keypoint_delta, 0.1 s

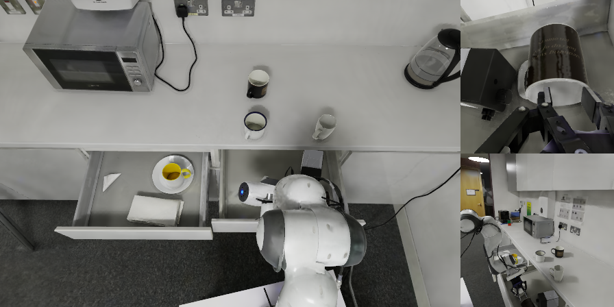R 303 1190 386, 76 64 13, -2 22 -97, 39. Camera 1073, 0 89 45, 100 0 0

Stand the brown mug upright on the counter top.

R500505508501483518498501534
